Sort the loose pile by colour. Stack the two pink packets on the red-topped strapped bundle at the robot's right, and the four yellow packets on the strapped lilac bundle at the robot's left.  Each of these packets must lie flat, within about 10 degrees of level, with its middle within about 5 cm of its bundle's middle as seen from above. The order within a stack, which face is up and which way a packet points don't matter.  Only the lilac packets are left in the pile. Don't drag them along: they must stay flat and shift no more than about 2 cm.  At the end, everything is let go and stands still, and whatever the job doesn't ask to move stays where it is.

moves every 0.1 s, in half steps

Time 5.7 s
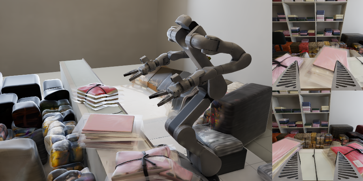C521 R481668755413536465463502593119e639620794 L526670636412534467465501594119e680616690

R501506492496500499460
R502510484491498495460
R501522462479496488460
R500534449472494483469
R499546434463492480477
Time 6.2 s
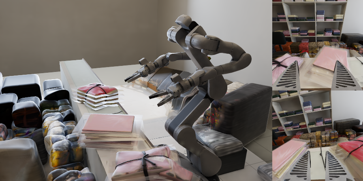C521 R482673746418537456461521590047e636627792 L526670636412534467465501594119e680616690

R501550423457490478495e459568491
R500552421458490476500e454568491
R500552419458490476500
R499552416456490475500
R498552418456490475500
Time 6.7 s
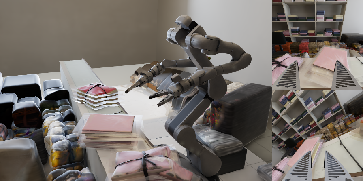C521 R483687725431532435463562570044e624643787 L526670636412534467465501594119e680616690

R498550418456490475500e442556483
R498550420456492475500e441552487
R498552418456490475500
R501550413456488475500
R496548413455490477500
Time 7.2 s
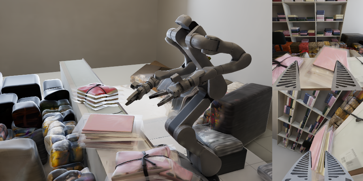C521 R483700705443517420476590536044e609655781 L526670636412534467465501594119e680616690

R492546412453490476500
R488542419458490476500
R482536423462490477500e410538477
R478524434466492483500e417530482
R471520451475494486500
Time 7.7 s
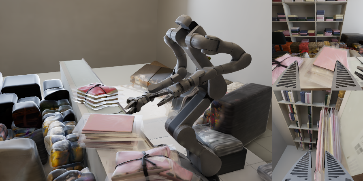C521 R480710687451499413493600502044e590664775 L526670636412534467465501594119e680616690

R472510466482496491500
R483504472487496495500
R493502485493498497500
R496498492
R499496497
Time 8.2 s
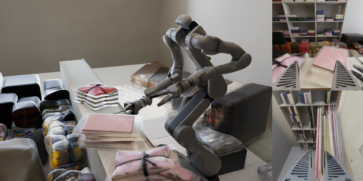C521 R477712683453494412497600495044e581666772 L526670636412534467465501594119e680616690

R501496498
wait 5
R491496484
R484492473
R483490470
R486496475
R488500481
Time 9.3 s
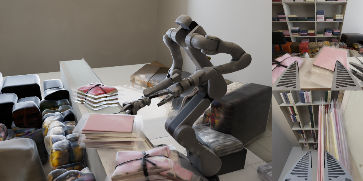C521 R475710677453493412497600494044e579666769 L526670636412534467465501594119e680616690

R489502485
R490504486
R492504488
R492504488e493502506
R493504491e495502509
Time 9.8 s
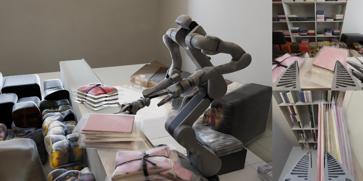C521 R473710673453493412497600493044e578666768 L526670636412534467465501594119e680616690

R490506498
R491504497
R493502497502500501460
R496502500502502501460
R497500501500502500474
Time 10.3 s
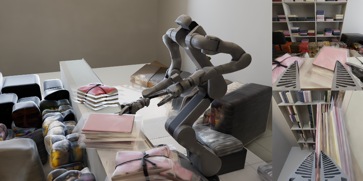C521 R472710673453494412497600495012e577666768 L526670636412534467465501594119e680616690

R497498501500500500488
R497500501500500500489
R497500501500500500489
R497498501500500500489
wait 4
R499466502497500501490
R499432502497500503490
R502424505495500502490
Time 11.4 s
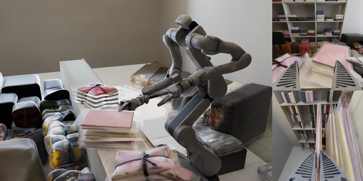C521 R471701673453492412496600493011e579666768 L526670636412534467465501594119e680616690

R505430510
R503440516
R501444520
R503470514e513500518
R505492504e507500515
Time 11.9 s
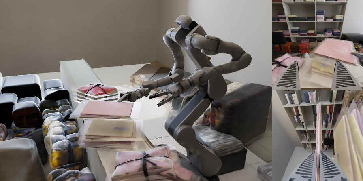C521 R471688677453491412496600492011e584665770 L526670636412534467465501594119e680616690

R504508500
R503504499
R503504499
R503504499
hold
hold
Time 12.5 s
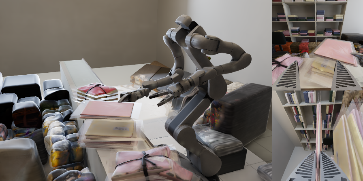C521 R471689677453491412496600492011e584665771 L526670636412534467465501594119e680616690

hold
hold
R497500514499502502490 L498506499496502500460
R494500528499504502490 L497512497489506500460
R484502565500508500490 L490524492477512500460
R475498595500512500490 L486534491466518500485
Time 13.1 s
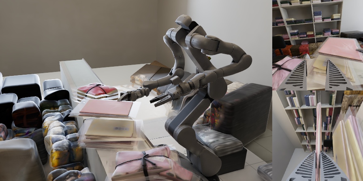C521 R469689686449490414495600492011e586665774 L525673635411531468470512595062e680619686

R477498613502512501490 L482544491457522501494
R479500620502512501490 L478552490452526501500
R477500624500512500490 L476552489451526501500
R480500623501512498490 L476550489451526501500
R477500624501512498490 L476550489451526501500
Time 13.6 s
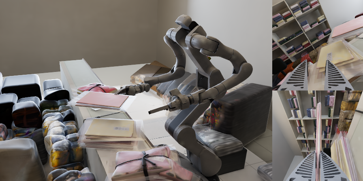C521 R462689717439491421495600493011e588665784 L521687632405520477490552585059e675628671

R478500622502512501490 L475552486451526501500
R478502622502512501490 L475552486451526501500
R477502624501512498490 L475550486450528503500
R477502624501512498490 L475550486450528503500
R475500623501512498490 L475550486451526501500
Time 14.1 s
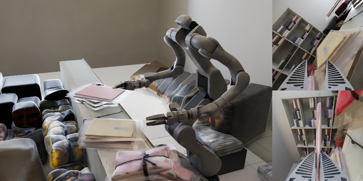C521 R455689749430491429494600494011e587664795 L516701629401513493507584554059e665638655

R475500623500512500490 L473550486451526501500
R475500623500512500490 L473550486452526501500
R475500625501514498490 L472548490455524500500
R473496624500514500490 L469546491455522500500
R473496624500512500490 L469538493463518501500
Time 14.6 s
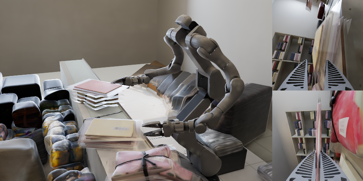C521 R448689782421492439494600495011e581663805 L510714628401513509514598514059e652643641

R470496626502512501490 L469528491470514501500
R471494624502512501490 L474520495478510501500
R470496621500512500490 L481512493485506501500
R474508604501512496490 L491506497491504501500
R477520585504510495490 L497502497
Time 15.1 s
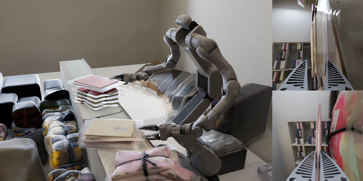C521 R442690811415494448495600496011e572660815 L506718628402514514514599499059e646645637

R488540549507504492490
R491554524508502490490
R495548507505500491490
R497534503505500493490
R497518501
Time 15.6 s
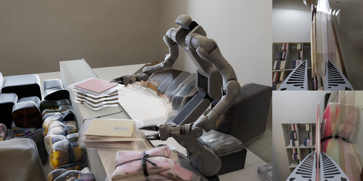C521 R441699816414501450501600500011e567659817 L506718628402514515514599498059e646645636

R498512499
R498510499
R499510497
R501510498
R501510498
R501508498
R501506498
R501504498
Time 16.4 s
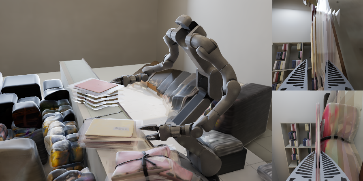C521 R440701816414502450502600501010e567659817 L506718628402514515514599498059e646645636

hold
hold
R498488499505500491523
R497476497510500485523
R496462492508498484540
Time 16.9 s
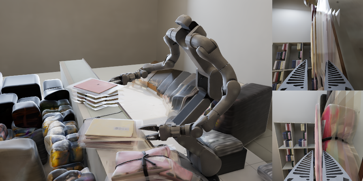C521 R439699816414512450510599507034e571658817 L506718628402514515514599498059e646645636

R496462488508498484527
R508474496503498491515
R522486504
R543488522e542480524
R558486534e555474531
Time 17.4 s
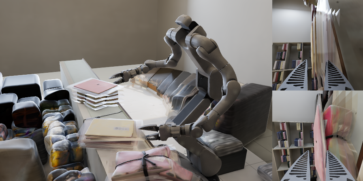C521 R444696818416519450516598510053e577657819 L506718628402514515514599498059e646645636

R558492534
R552474532
R555454531
R541422522e560462529
R530406511e563454532
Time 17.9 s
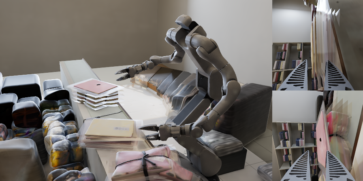C521 R456686825416519450516598509053e588650825 L506718628402514515514599498059e646645636

R516438508
R507478503
R499488502
R497486501
R497486501
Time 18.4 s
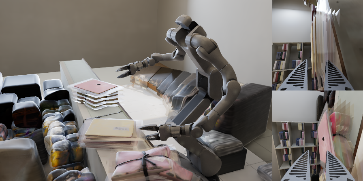C521 R457682826416520450517598510054e592647827 L506718628402514515514599498059e646645636

R497486501
R497490501
R497492501
R499496502
hold
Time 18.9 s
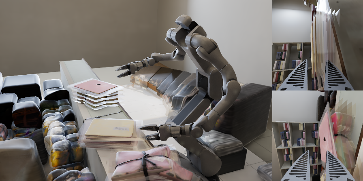C521 R457680826416518450516598509054e592647827 L506718628402514515514599498059e645645636

hold
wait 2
L478506502
L462510505
L463506501
L468502501
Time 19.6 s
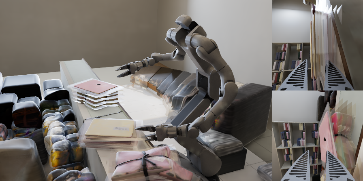C521 R457680826416518450516598509054e592647827 L500720629402514515514599498059e642647636

L471502502
L476500502
L480502501
L485502501
L489500500
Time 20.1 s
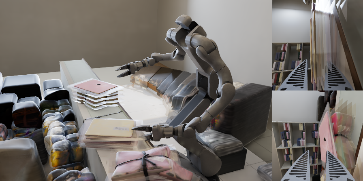C521 R457680826416518450516598509054e592647827 L495720629402514515514599498059e638649636

L493500502
L493502502
L497494501502500511460
L504488500504500523460
L501490496503498516460
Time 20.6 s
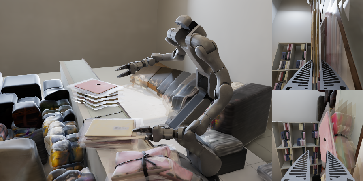C521 R457680826416518450516598509054e592647827 L495719630401505515505600499020e635651636

L498498495500498504477
L499498497500500500483
L499498497500500500484
L499498497502500501484
hold
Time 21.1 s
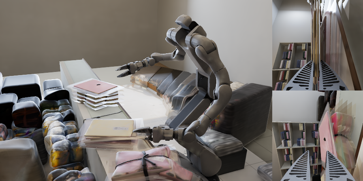C521 R457680826416518450516598509054e592647827 L495719629401505515505600499017e634651636

L500462500503500516490
L500428500504500529490
L501422496505500527490
L503426491503498520490
L512434485502498511490
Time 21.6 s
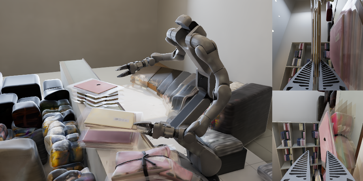C521 R457680826416518450516598509054e592647827 L496704628402487514487599502016e633651636

L517438483502500507490
L514466492
L507488503
L502494501
L500492500
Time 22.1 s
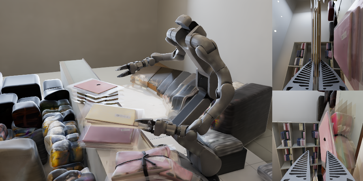C521 R457680826416518450516598509054e592647827 L498699627402486515486599502016e637649635

L500492500
L500492500
L500494500
L500496500
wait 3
L510500491500494500490
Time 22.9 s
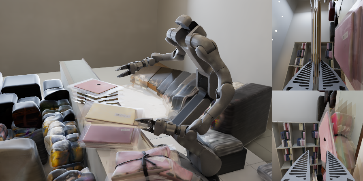C521 R457680826416518450516598509054e592647827 L498697626402485514485599502016e638649636

L517500483501488498490
L535504464501476498490
L550504452501468498490
L561508446501462496490
L565508445501460496490
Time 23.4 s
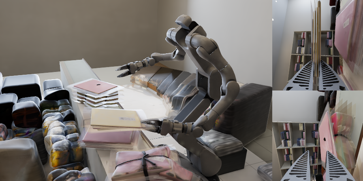C521 R457680826416518450516598509054e592647827 L508696615402486490486599499016e649648646

L566508443501458498490
L567506442501458498490
L565504441501458498490
L565504441501460498490
L565504441501460496490
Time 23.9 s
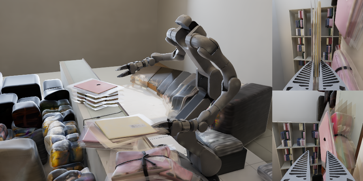C521 R457680826416518450516598509054e592647827 L524697600411487456488599495016e656649663

L565504439501458496490e504508576
L565502439501458498490e495512575
L564502443501458498490
L561502444499460497490
L560500443499460497490
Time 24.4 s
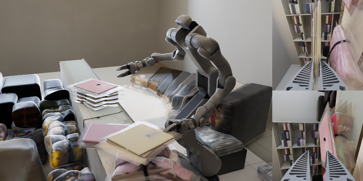C521 R457680826416518450516598509054e592647827 L541697585432489427492599492016e655652679

L552504447501464496490
L548508452504468495490
L532524467509476493490
L518538479512484490490e493506495
L505536491512494492490e503502482
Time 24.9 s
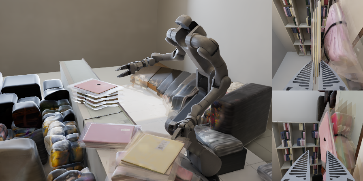C521 R457680826416518450516598509054e592647827 L550704576449499414498600499016e650654684

L502528494509500493490
L500516500504500495490
L499512502
L501510503
L501508503
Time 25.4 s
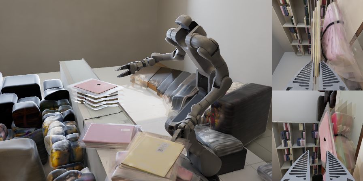C521 R457680826416518450516598509054e592647827 L550706575449501414500600502016e651654683

L499508502
L499508502
L499506502
L501506503
L502504501
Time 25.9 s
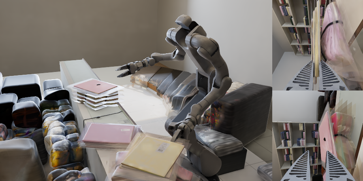C521 R457680826416518450516598509054e592647827 L550706575449502414500600502016e651654683

hold
hold
L499494497508500495517
L498488495516500491517
L496476492516500491536
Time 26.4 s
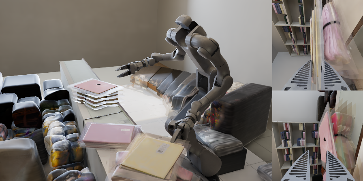C521 R457680826416518450516598509054e592647827 L549707574450512414505599511035e653652684

L493470489516502491525
L501476503508502495513e524482492
L509480516
L523492541
L532492557
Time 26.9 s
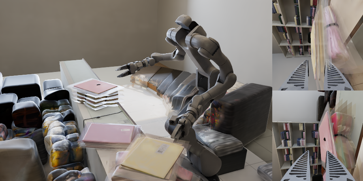C521 R457680826416518450516598509054e592647827 L552704580450519415509598516054e659647685

L534494553
L533476549
L533456549e539456517
L527428536e544450508
L519408522
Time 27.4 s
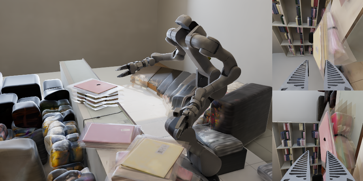C521 R457680826416518450516598509054e592647827 L558694591450519415509598516054e666639691

L511436511
L507478503
L500494500
L498494499
L498494499
L498494499
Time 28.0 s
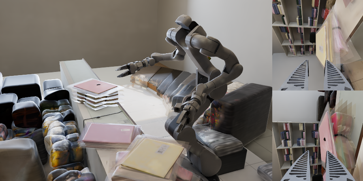C521 R457680826416518450516598509054e592647827 L559689592450519415509598516054e669635692

L498494499
hold
hold
hold
hold
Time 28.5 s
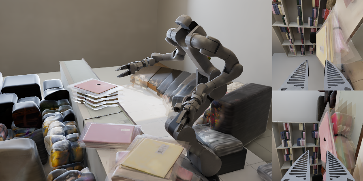C521 R457680826416518450516598509054e592647827 L559689592450518415509598516054e669635692

hold
hold
hold
hold
hold
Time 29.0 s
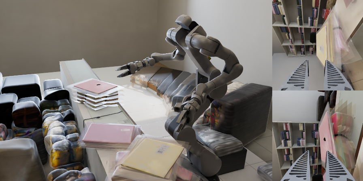C521 R457680826416518450516598509054e592647827 L559689592450518415509598516054e669635692

hold
hold
hold
hold
hold
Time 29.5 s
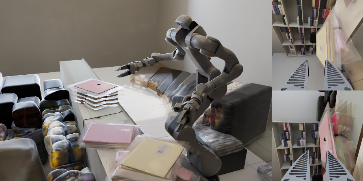C521 R457680826416518450516598509054e592647827 L559689592450518415509598516054e669635692

done
